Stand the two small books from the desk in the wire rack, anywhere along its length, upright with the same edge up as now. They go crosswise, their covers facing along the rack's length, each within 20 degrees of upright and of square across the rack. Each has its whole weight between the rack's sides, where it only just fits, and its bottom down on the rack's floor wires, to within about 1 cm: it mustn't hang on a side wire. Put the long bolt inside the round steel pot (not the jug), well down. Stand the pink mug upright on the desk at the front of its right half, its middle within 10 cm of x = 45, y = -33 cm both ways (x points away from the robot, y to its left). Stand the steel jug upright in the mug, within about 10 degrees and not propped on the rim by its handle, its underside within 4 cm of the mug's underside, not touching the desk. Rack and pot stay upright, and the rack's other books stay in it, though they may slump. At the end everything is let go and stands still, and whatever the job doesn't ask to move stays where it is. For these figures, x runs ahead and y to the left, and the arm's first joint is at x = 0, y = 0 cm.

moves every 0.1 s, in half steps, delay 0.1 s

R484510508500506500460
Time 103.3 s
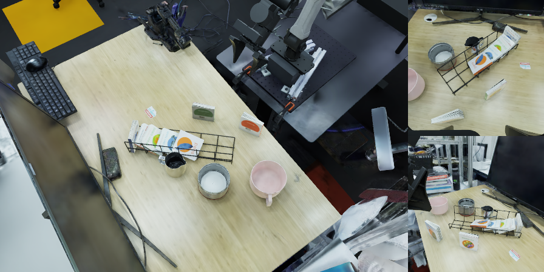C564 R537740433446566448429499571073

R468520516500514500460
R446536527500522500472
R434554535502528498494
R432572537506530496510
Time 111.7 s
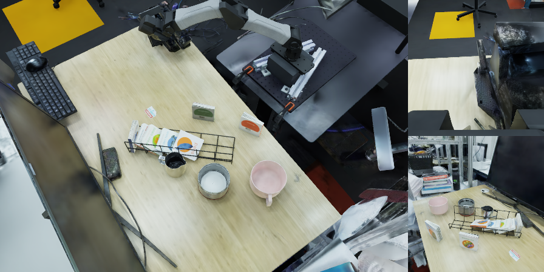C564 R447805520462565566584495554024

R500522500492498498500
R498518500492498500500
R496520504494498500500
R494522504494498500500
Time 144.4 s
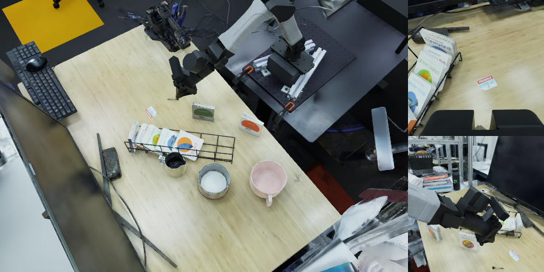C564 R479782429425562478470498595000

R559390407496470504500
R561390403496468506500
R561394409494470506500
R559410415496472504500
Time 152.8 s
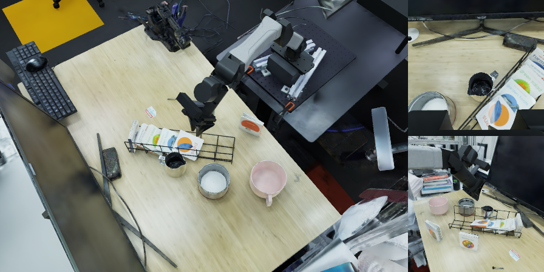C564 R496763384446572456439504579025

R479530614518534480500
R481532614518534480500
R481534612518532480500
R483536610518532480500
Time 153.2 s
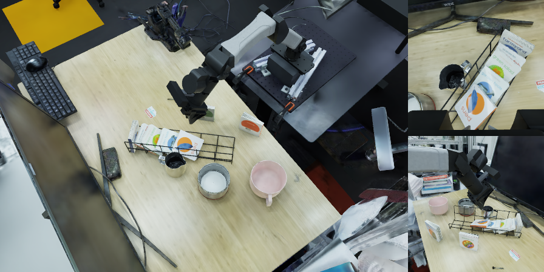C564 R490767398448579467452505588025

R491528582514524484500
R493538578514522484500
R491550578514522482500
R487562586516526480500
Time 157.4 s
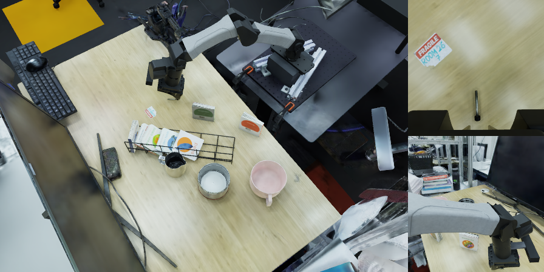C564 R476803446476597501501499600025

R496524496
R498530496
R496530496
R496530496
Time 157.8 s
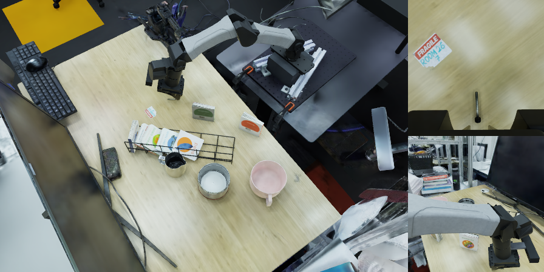C564 R476804446476597502501499600025

R494530496
R494530496
R496530498
R498528498
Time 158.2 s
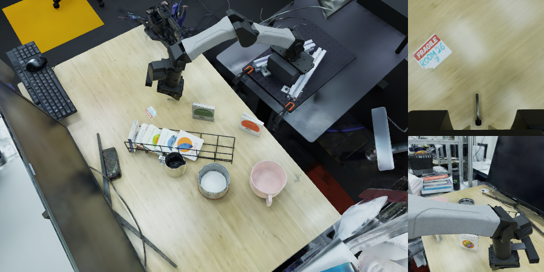C564 R475805446475597501501499600025

R500528498
R502528500
R502528498
R504524500
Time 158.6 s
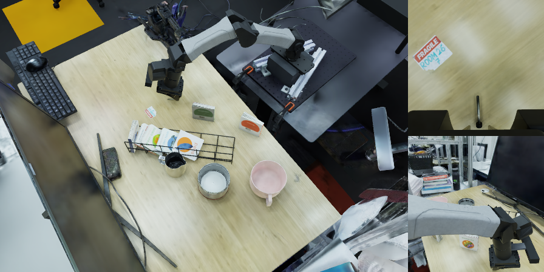C564 R475806446475597501501499600025

R504518500
R502508500
hold
hold
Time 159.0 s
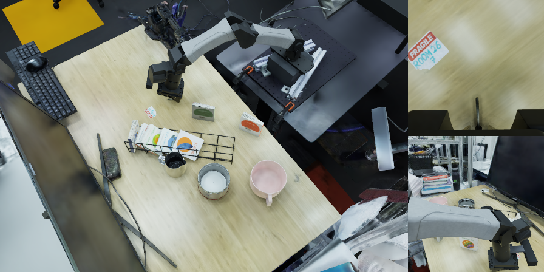C564 R475809446476597502501499600025

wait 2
R500496498
R500496498500500502476
R500496498500500502476
R500496502502500502489
R500496504502500500493
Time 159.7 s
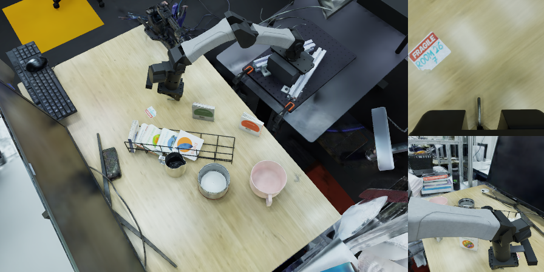C564 R475809445476597500501500600007

R500496504502500500493
R500496502502500500493
R502496502
R500496504
R500496504
R500496502
R500496502
R500496504
R500496504
R500496502
hold
R500496502
R500496504
R500496502
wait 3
R496498498
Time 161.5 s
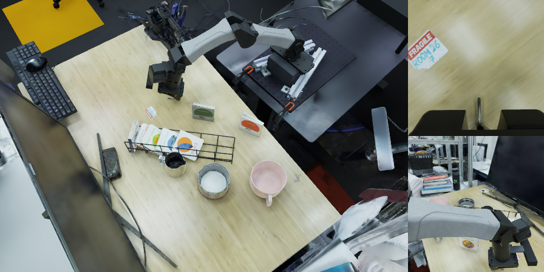C564 R476809446476597502501498600007

R496498496
R496498496
R496498496
R496498496
R496498496
R496498496
R496498498
R496498498
R496498498
R494492496498500504493
R492486496
R490480494496500506493
R488474494496500508493
R492476494496500506493
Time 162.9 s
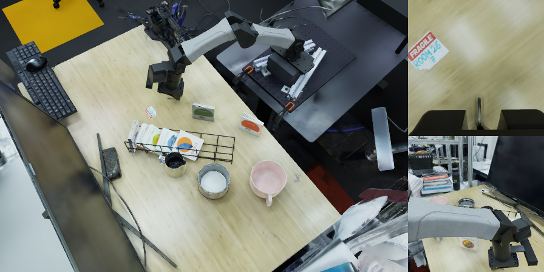C564 R475808446476597502502498600007

R492476496496500506493
R492476496496500506493
R492476496496500506493
R494476494496498506493
R494476494496498506493
R494476496
R496478498
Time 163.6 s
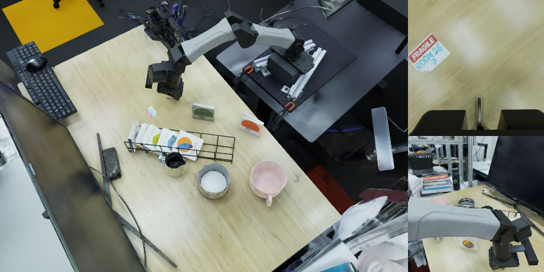C564 R474808446474597501502499600007

R500482498
R502492500
R506502500
R506508502
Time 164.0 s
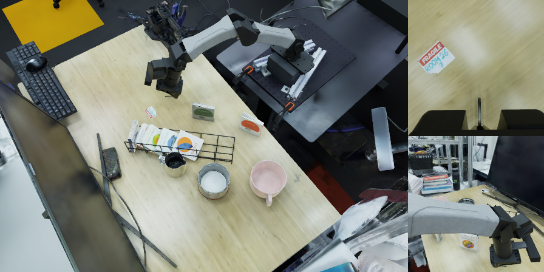C564 R473804445472596500502500600007

R506510500
R504506500
R504506500
R502506502
R502506502
R504506502
R502504500
R502504502
R502504502
R502504502
R502504500
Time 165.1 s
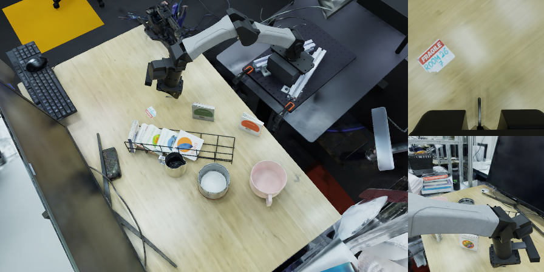C564 R474805445472596500501500600007

R502504500
R502504500
R498458494500494506493
R496412484498484516493
R502378466498474522493
R509348448496466530493
R523350418494460530493
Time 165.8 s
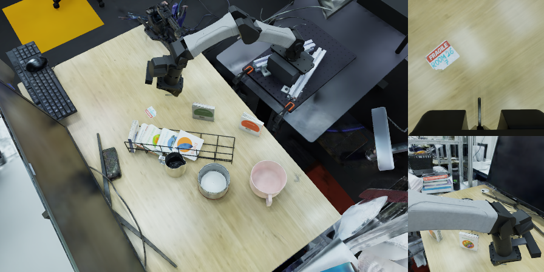C564 R474798444469595498495500600007

R537372400496456528493
R539412402496460522493
R539442412496466516493
R531454424496474516493
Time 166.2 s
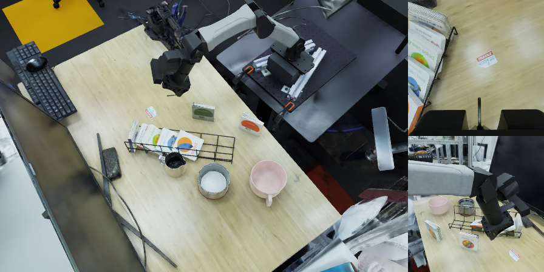C564 R481778428458590487471500596007

R525450426494478518493
R523440424492478520493
R523430416490478522493
R523428412490476524493
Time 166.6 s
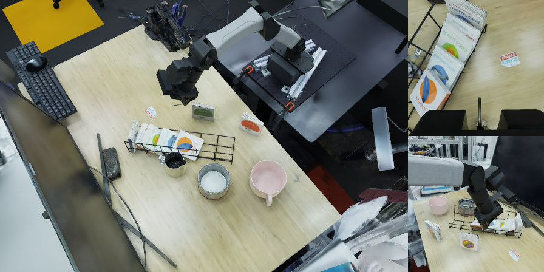C564 R487776417457588481459500591007

R523428410488476524493
R517426410486478526493
R515422406484478528493
R513418402480478530493
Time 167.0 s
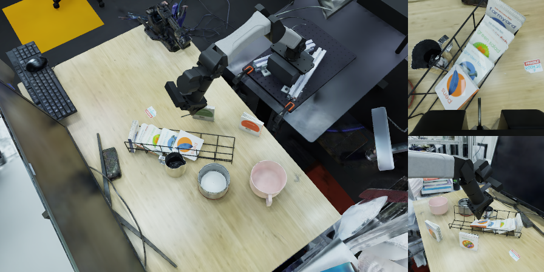C564 R494774405457586474448499585007

R513418400480478530493
R513422400478476528493
R513426398478476528493
R515434398478476526493
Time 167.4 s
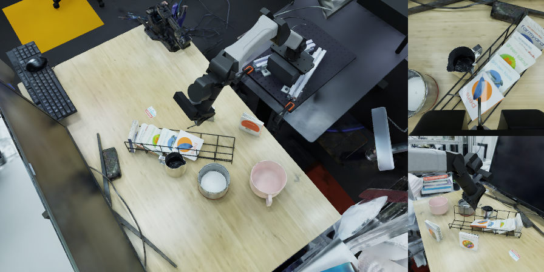C564 R499769392454581464438499578007

R517454396480476524493
R519472394480476520493
R519490396482476518493
R517516400486476514493
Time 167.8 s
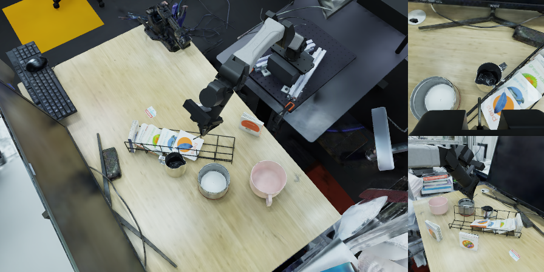C564 R504764380452575454429499571007

R517540402490476512493
R519554404494478510493
R523548402492476510493
R525532396488476512493
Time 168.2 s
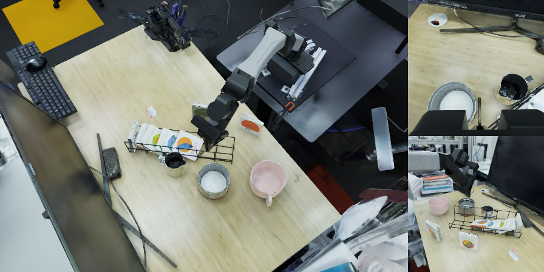C564 R508769368455572446422498562007

R521514406486478512493
R513522420488482510493
R507542436492486508493
R501570456498492504493
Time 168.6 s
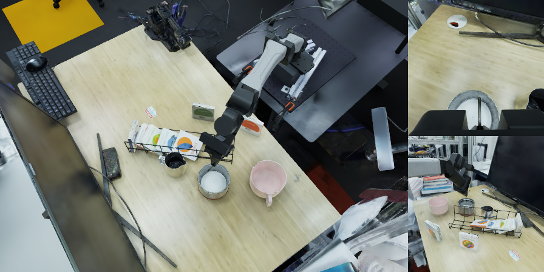C564 R513773356459567438415497553007

R498586470504494500493
R498572478
R498562482502498498493
R498548480500498500493
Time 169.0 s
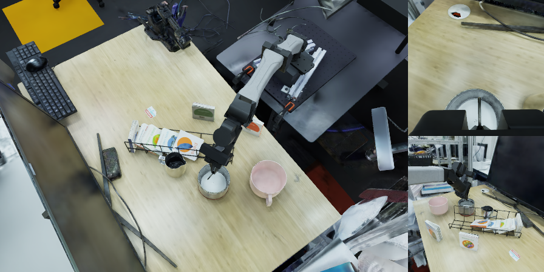C564 R513785355462571441414496551007

R496540480
R496540478498498500493
R498532480
R498534482
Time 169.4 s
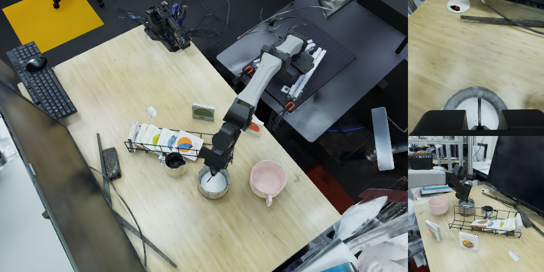C564 R512788354462571441414497551007

R500534488
R500534488500500500493
R500540488
R500546490502500498493
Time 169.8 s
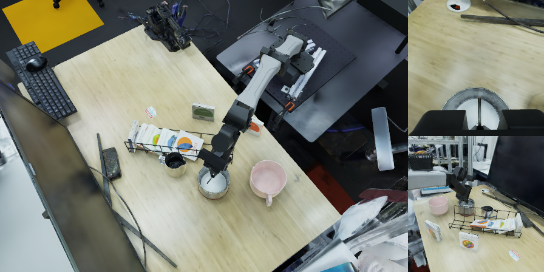C564 R512790354463572441414497551007

R500546488
R500538488
R500526488
R498514486
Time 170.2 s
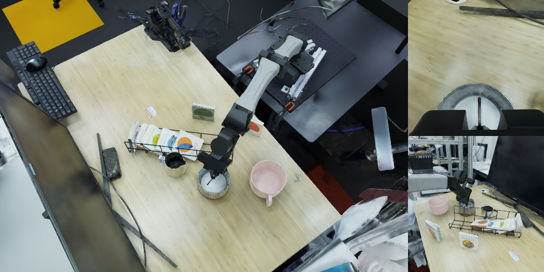C564 R512794354464573443414497551007

R500512486
R498512486
R500514488
R502512490
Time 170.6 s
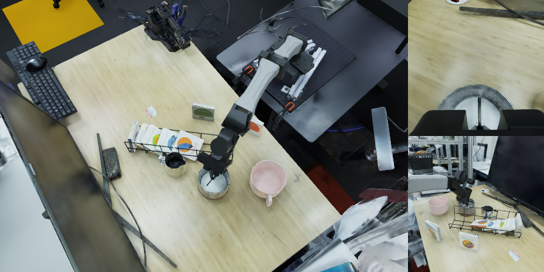C564 R512795353463573442414497551007

R502506494
R502498494
R500494496
R498496500
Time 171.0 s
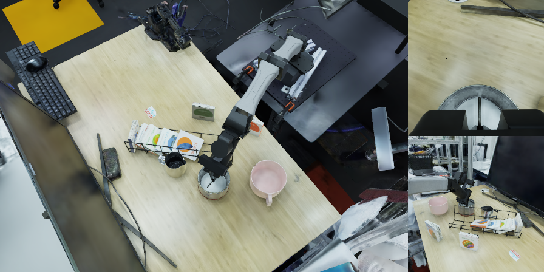C564 R512796352463572442414497550007

R498496500
hold
hold
hold
hold
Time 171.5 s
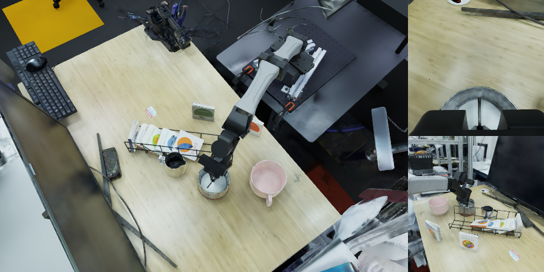C564 R512795352463572441414497550007

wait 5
R500502504
R500502504
R500502504
hold
R500508504
R500514504
R500514504
R500514504
R500512504502500500514
R500514504502500500507
R500510502502500500507
R500508502502500500495
hold
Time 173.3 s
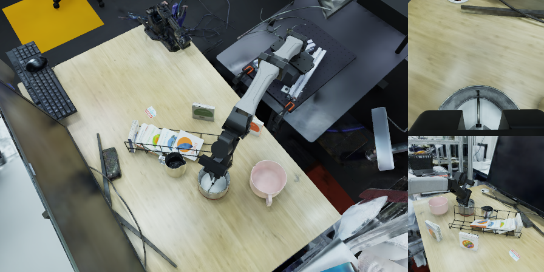C564 R512797352463572441414497550014

hold
hold
hold
hold
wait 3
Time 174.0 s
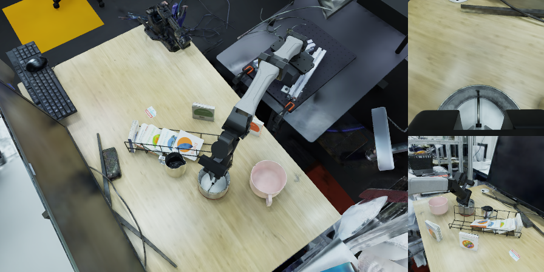C564 R513797352463572442414497550014

hold
R500494498
R500494498
R500494498
R498494498
R500494498
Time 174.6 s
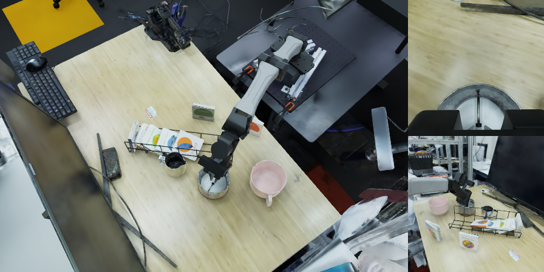C564 R513798352464573442414497550014

R500496500
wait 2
R498452498494500504500
R496406494486500508500
R494364490480500512500
R492322488474500516500
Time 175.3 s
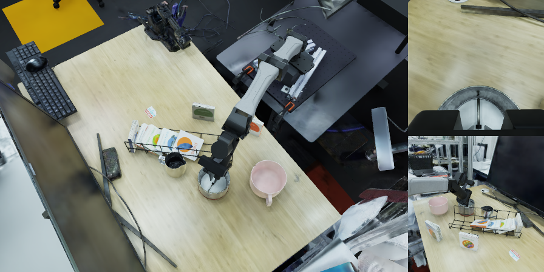C564 R512796352463572441414497550014

R492334488476500516500
R502332494476498514500
R510342502480498512500
R538368518488496508500
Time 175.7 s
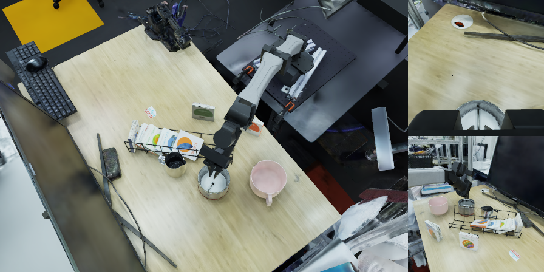C564 R511780350460565435414497551014

R564392533498496502500
R564420531
R568446529504494498540
R574472541512496494540
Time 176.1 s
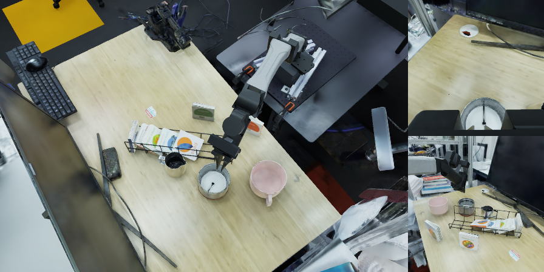C564 R520768353461563433412497547027

R573488553516498492528
R577488557518498490507
R581482559518500490500
R577474555516500492500
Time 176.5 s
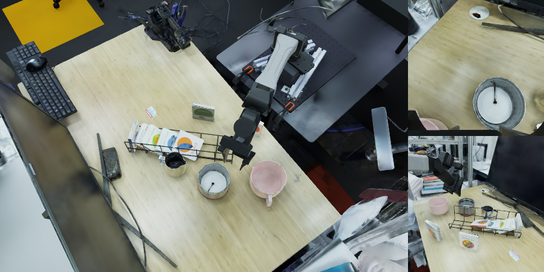C564 R531773358468573439410497543056

R577478557516500492500
R571484555516502492500
R563488555516502492500
R551490551514504492500
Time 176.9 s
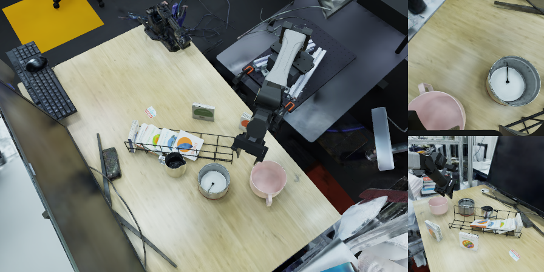C564 R541775363473579445408497540056

R541488544512504494500
R532486538508506496500
R526480534506506498500
R522478530504506500500
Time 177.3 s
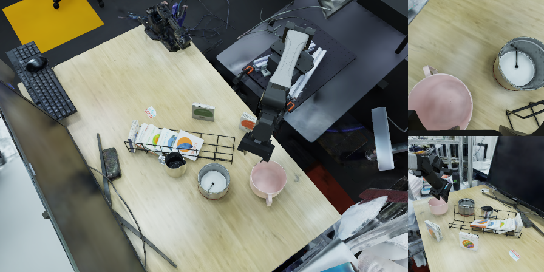C564 R548779367478585452408498539056

R520474528502504500500
R520472526502504500500
R518472524
R518472522502504500500
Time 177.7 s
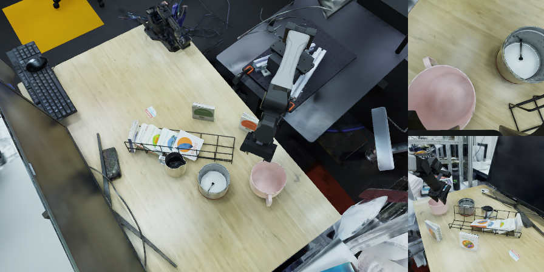C564 R550781369479586454408498539056

R516470522
R510468518
R506466516498506502500
R504466516498506502500
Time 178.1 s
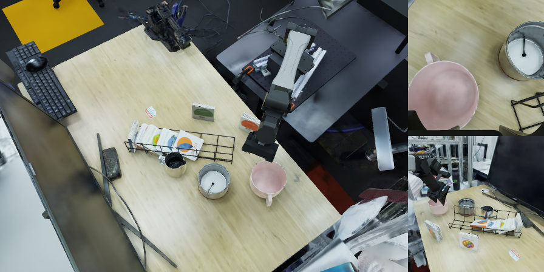C564 R551781369480587456408498539056

R504466516496506502500
R504464516496506502500
R504466512496504504500
R500472504
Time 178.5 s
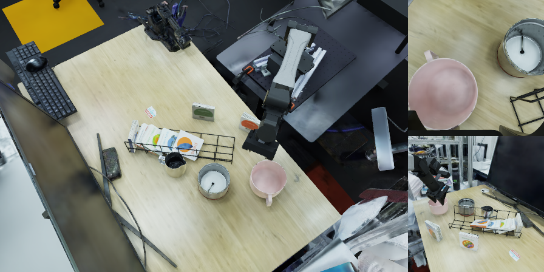C564 R552779371479587456408498540056

R500488502
R502504502
R502514502
R500510500
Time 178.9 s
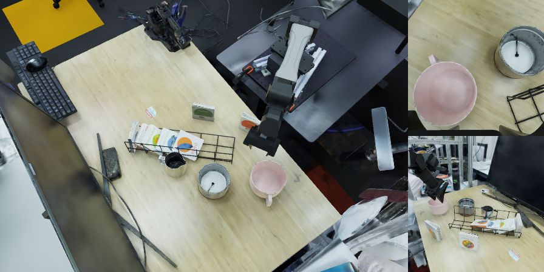C564 R552776371477586454409498541056

R500508498
R500506498
R500506498
R498506498
R500506498
R498506498
R500506498
R498504498
R498504498
R498504496
R500504496
R500504496
R498504498
R498504498
R492518480
R486532462
R481548446
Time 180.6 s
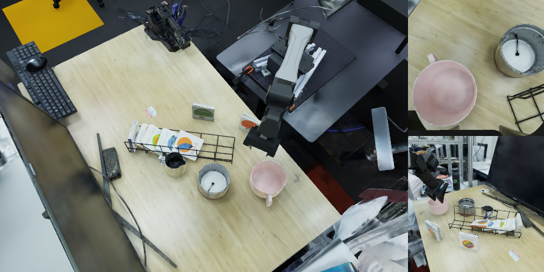C564 R551777371477586455409498541056

R479548442
R483530454
R486518462
R488510468
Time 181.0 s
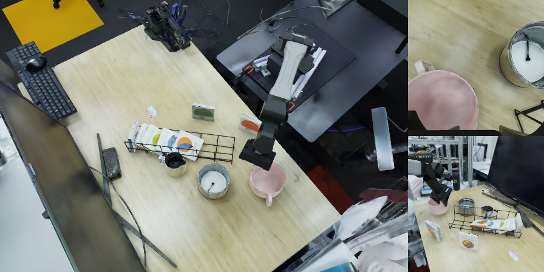C564 R549787364478588457409497541056

R488510470
R490510476
R492512480
R492510482
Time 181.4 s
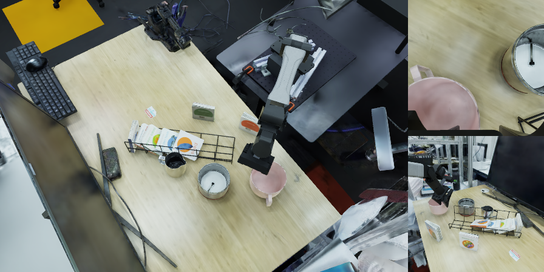C564 R548790362478587456409497541056

R492510480
R492510480
R492512482
R494510482
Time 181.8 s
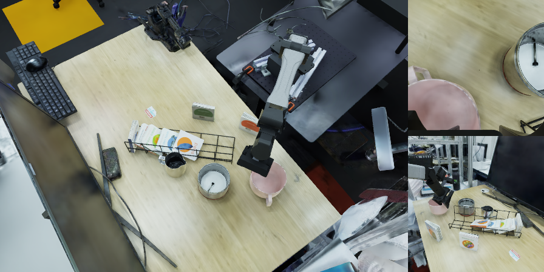C564 R548794361478587457409497541056

R494502484
R494498486
R494496486
R496496488
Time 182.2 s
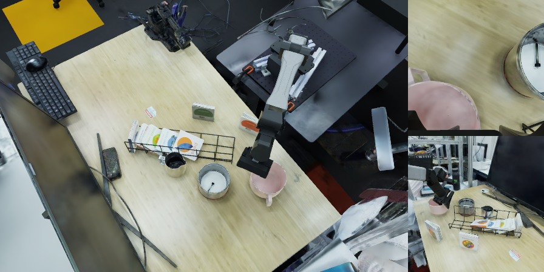C564 R548794360478587456409497541056

R496496490
R496496488
R496496490
R498496492
hold
